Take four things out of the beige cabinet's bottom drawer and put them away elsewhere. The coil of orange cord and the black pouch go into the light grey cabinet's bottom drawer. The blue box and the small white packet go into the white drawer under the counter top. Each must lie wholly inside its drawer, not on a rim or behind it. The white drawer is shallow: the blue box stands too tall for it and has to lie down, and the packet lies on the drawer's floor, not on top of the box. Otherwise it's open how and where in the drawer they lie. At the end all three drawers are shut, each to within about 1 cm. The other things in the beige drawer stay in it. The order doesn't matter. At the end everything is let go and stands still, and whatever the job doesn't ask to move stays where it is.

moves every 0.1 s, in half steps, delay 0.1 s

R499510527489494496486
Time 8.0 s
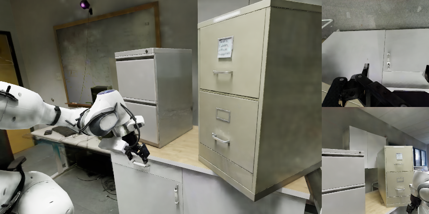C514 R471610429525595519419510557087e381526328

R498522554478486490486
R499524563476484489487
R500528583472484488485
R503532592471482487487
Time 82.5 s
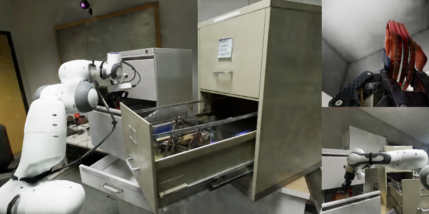C514 R425573549490595531405501468031e414530411

R501572526494500500490
R499576525494498500490
R499586527493498502490
R500568523
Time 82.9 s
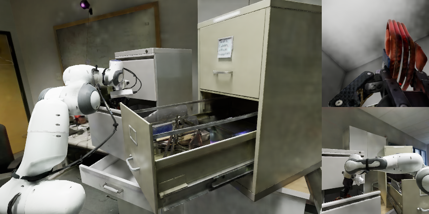C514 R425584551490596527405499468031e414533415

R499574525
R500576523
R499578521
R500576519
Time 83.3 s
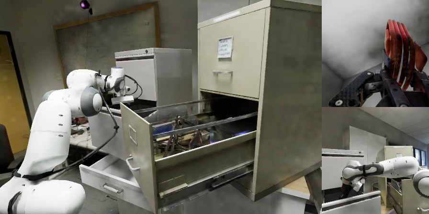C514 R425595554490596526405499469031e415535418

R500566517
R501554515
R500534513
R500528511
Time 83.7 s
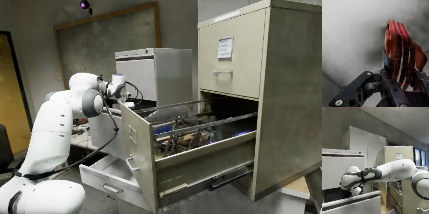C514 R425604555491596525405499469031e415537419

R500524511
R500524511
R501520509
R503520510
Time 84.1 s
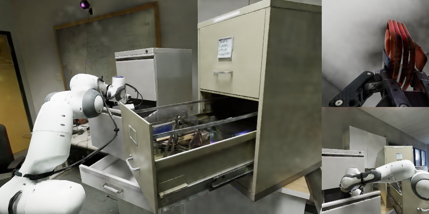C514 R425607555491596526405499469031e415537420

R503520510
R502522511
R502524511
R502520511500496500523
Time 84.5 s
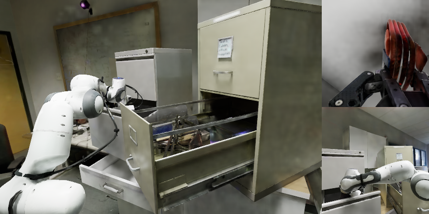C514 R425609556491596526405499469031e415538420

R503514510500496500522
R501508509499496502522
R502508507497496501516
R502510505497496501506
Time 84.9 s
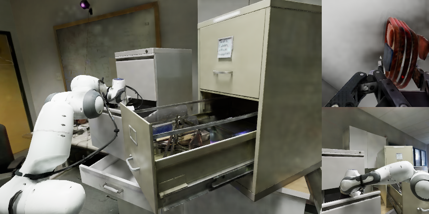C514 R425609556491596526405499469054e415538421

R502512505
R503512503
R503512503
R504510501
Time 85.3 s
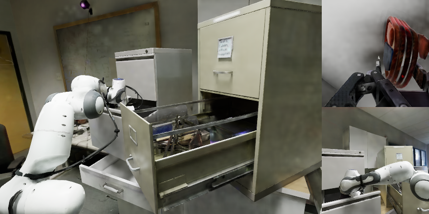C514 R425610557490596526405499468054e415539421

R502506501
hold
hold
R496496499
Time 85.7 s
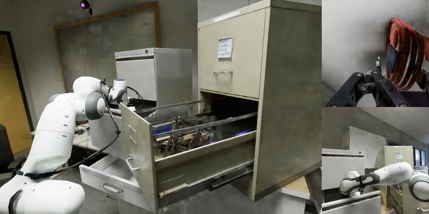C514 R425611557490596525405498467054e416540422

hold
hold
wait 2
R501454490
R502408482
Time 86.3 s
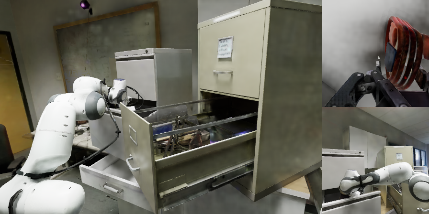C514 R425610557490596525406498467054e416539422

R502366475
R503342469502502501500
R502336465508504501500
R500340464511504500500
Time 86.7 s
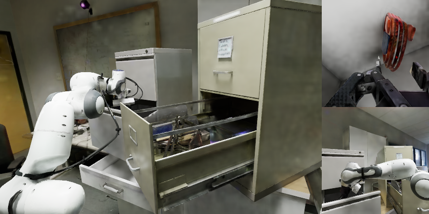C514 R426590555490596526406499466054e416536419

R499346461515504501500
R497350461515506499500
R517364447513512500500
R536378434509520503500
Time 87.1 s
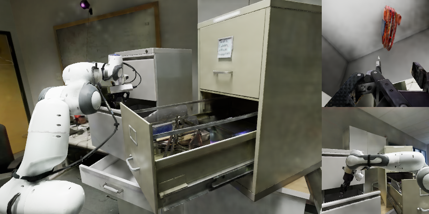C514 R426566550491594534406503467054e415530412

R556418426502526505488
R570456423498530506488
R574488422495532507490
R553506440496526505500
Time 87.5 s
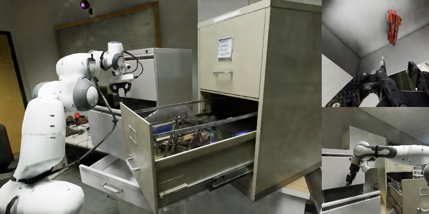C514 R436554541494593536403503478041e416525405

R549508439495526507500
R549504435495528507500
R560500426497530508500
R546500436498524506500
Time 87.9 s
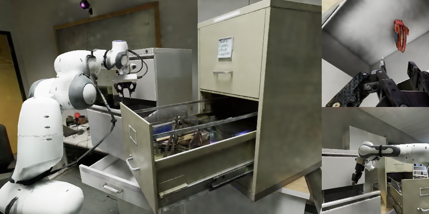C514 R445555534496594535401500489041e417523399

R548496432498526506493
R549496428499528508493
R555494422499530508494
R542498434499524508500
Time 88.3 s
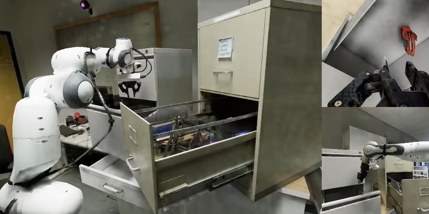C514 R454553527499594534400499500034e418520394

R544496431499524508500
R544496429501526509500
R553494423501530509500
R540496436501524509500
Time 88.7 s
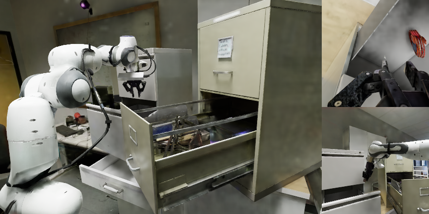C514 R463552518501594533401497511034e418518389

R541494434501524509500
R541494432501526509500
R550492424503528510500
R537496437503524510500
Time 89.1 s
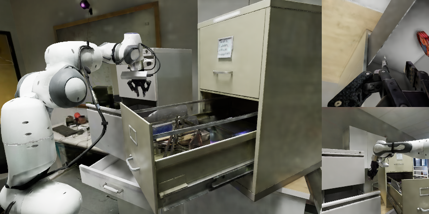C514 R471550510503594533403495522034e418517384

R539494433503524510500
R539494431503526510500
R547492428503528510500
R536494441503522510500
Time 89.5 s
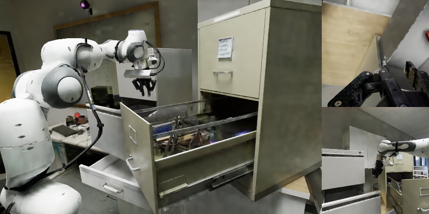C514 R479548502505594533406493532034e418516380

R537494437503524510500
R540494436503526510500
R547494428503528510500
R535496443503522510500
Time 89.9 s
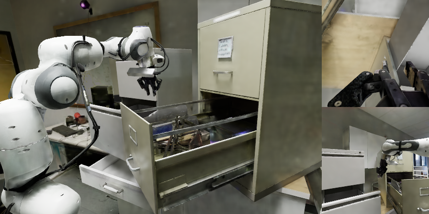C514 R487546493506594533410491542034e418515376

R537498439503524510500
R539498438505526510500
R548500430505528510500
R535500443503524510500
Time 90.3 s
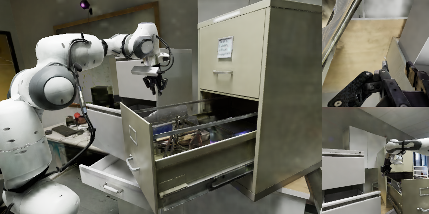C514 R496545485508594532415490552034e418515374

R537502439503524510500
R537504437505526510500
R546506429505528510500
R535506444505522510500
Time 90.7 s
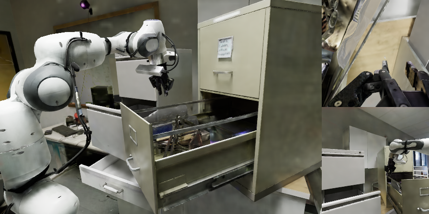C514 R504544476509595531421488561034e419514372

R534510440503524510500
R536514441504526512500
R543518433504528512500
R532516446504522512500
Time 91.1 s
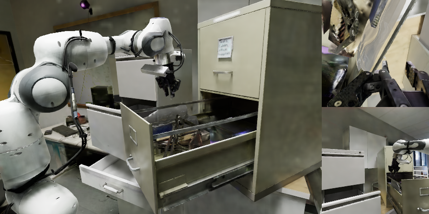C514 R512545467510595529429486569034e419514370

R530522445504522512500
R530530445504524514500
R535538438504526514500
R526532452504522512500
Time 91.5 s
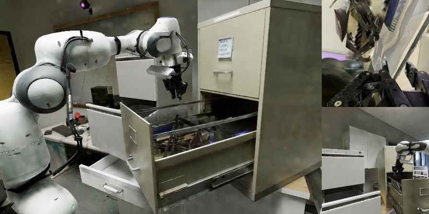C514 R518548458510596527436485576034e420514369

R526540452504522512500
R527548454504524514500
R533558450504526514500
R526548463504522512500
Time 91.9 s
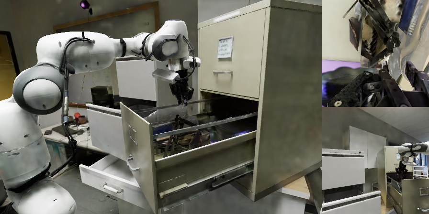C514 R524554449508597524444484582034e421515368

R528556468503522510500
R532564471503524510500
R535572472503526510500
R531562477504524508500
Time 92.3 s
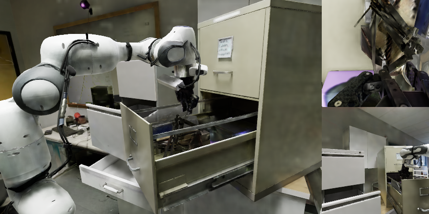C514 R528561443506598521453484587034e422515368

R529560485506522506500
R522552493507520505500
R518548498507518505500
R515544499507516505500
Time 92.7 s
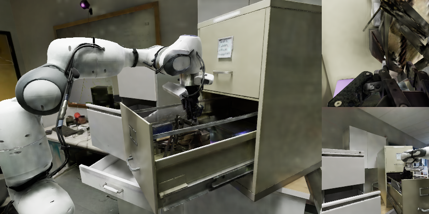C514 R531569439505598519460484590034e424515369

R513538500508516503500
R512532502508514503500
R512528502508514503500
R509526503508512503500
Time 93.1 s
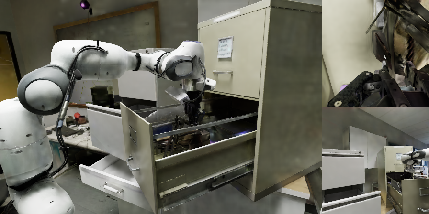C514 R533573438504598519463484592034e425515370

R511526504508512501500
R512526502506512500500
R509522503506512500500
R507516505508510501500
